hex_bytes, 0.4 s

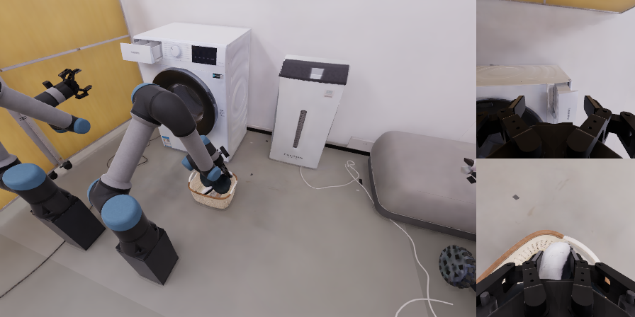R -66 931 869, 46 89 0, 37 -19 -91, 39. L -824 432 1099, 41 -14 90, -6 -99 -13, 85. Camera 1142, 0 68 73, 100 0 0

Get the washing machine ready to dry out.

86A82D6FE800800800FDA800800800800800800002
